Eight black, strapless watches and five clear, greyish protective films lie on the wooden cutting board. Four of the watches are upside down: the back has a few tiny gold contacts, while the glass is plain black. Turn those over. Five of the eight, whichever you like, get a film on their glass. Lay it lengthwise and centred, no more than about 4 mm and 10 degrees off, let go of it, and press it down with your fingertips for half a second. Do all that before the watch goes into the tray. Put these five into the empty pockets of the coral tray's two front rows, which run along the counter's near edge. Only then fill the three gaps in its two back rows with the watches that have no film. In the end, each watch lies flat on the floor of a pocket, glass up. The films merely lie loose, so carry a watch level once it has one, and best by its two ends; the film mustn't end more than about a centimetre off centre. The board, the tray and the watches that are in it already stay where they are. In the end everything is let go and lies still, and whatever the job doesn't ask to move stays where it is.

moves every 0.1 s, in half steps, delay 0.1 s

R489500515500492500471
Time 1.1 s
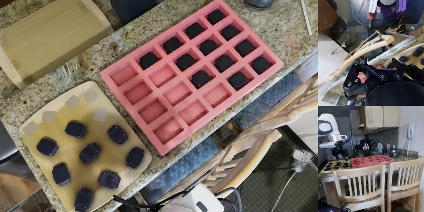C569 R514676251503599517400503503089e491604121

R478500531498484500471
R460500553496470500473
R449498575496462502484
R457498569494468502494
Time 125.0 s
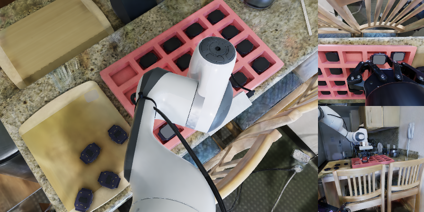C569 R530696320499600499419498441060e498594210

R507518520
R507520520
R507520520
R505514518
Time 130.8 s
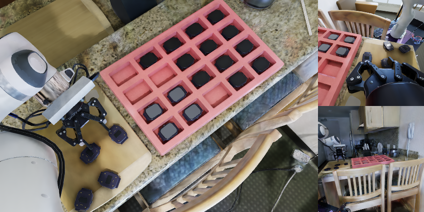C569 R462693297555566449434498425065e466614228

R458488495488496477500
R468488498489498479500
R472486498491500481500
R476486498491500483500
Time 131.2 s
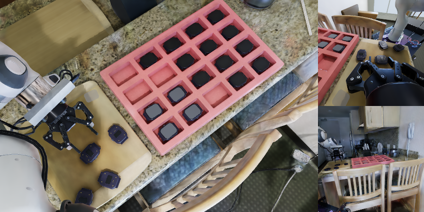C569 R454694295562558447436498423065e459622232

R482484499493500485500
R486486501495500486500
R488488501495500488500
R490490499495500488500
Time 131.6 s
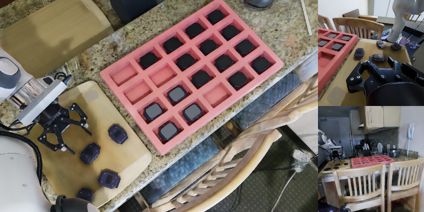C569 R451695295564554446436498423065e456628234

R490492497495498488500
R492490497495498488500
R496486500497498490500
R500482500499500490500
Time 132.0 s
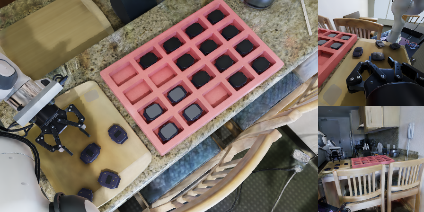C569 R449696294566551445437498422065e454632235

R504480502499500492500
R506478500499500492500
R506478500499500492500
R504484500
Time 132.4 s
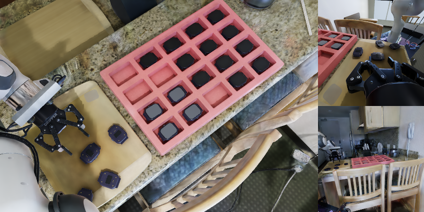C569 R448696294567550445437499422065e453633235

R500492500
hold
hold
hold
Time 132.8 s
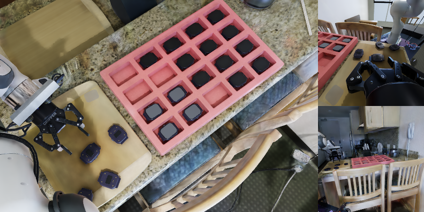C569 R449694294568548445437501423065e453634236

hold
hold
hold
R515504489500500502512
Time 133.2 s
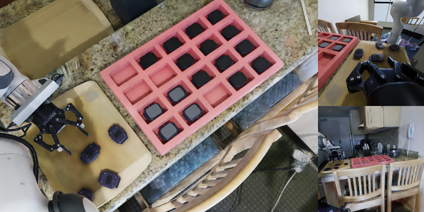C569 R449694294568548445437500422065e453635236

R527510480500502502512
R532512476500502502510
R534516474
R532518474
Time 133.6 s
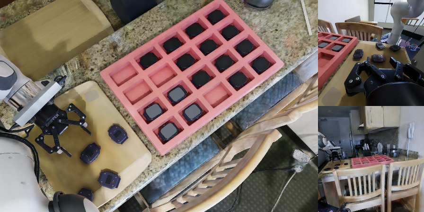C569 R451695293569547444437499422078e453633235

R528518474
R524516474
R518512477
R513514481506502502500
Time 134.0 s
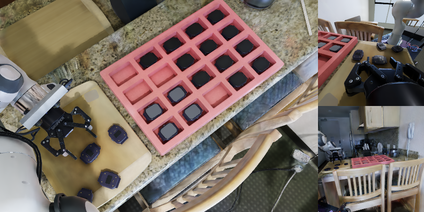C569 R454697292569546444437498422078e455630234

R509518483506502502500
R507522484506502502500
R507522484506504502500
R505516486506504502500
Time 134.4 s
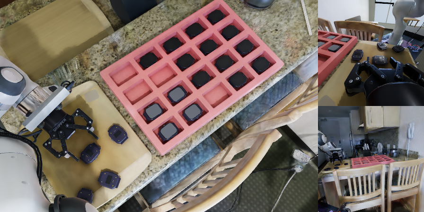C569 R454699291569546444438499422078e455628234

R505512488506504502500
R505508488506504502500
R503508488506504502500
R503508488506504502500
R503508488506504502500
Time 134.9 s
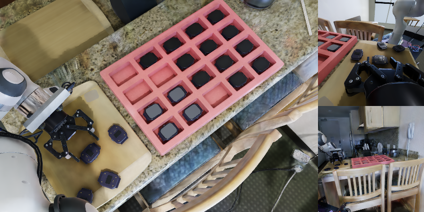C569 R455700291569546444438499422078e455628233

R505506486
R505504486
R503506486
R501506490
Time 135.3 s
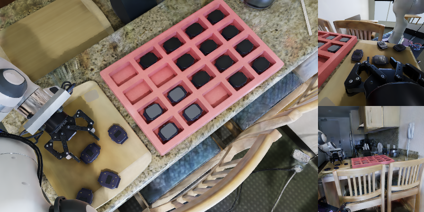C569 R455700290569548445437501422078e456626233

R498506494
R498504498
hold
hold
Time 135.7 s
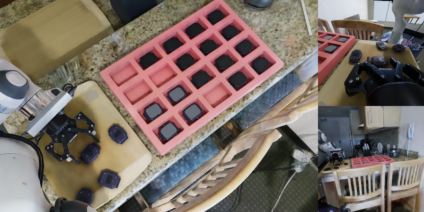C569 R455701289568548444436500423078e457625232

hold
hold
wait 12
R500502500500500500477
R500502500500500500477
